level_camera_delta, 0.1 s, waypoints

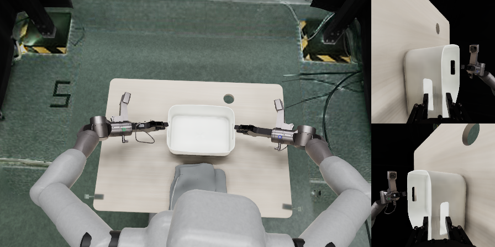R 223 1195 416, -89 38 27, 39 92 -1, 31. L -84 1195 428, 91 37 19, 38 -93 -2, 32. Camera 1286, 0 94 35, 100 0 0

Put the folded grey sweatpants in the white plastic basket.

R514501455500499500501 L482498457500500500501
